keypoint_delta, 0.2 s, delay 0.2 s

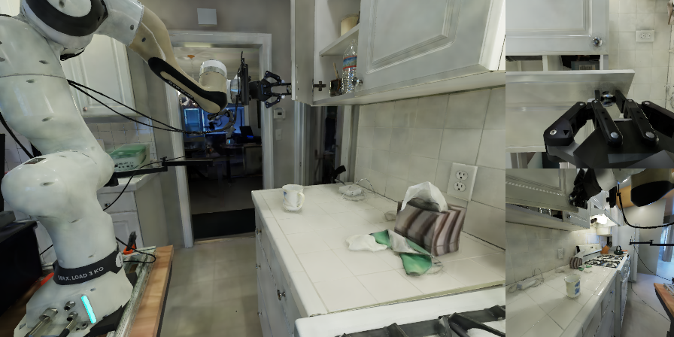R 141 -118 829, 100 0 -7, 0 100 1, 31. Camera 382, -1 22 98, 100 4 0

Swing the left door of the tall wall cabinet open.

R429498567498512490499488489
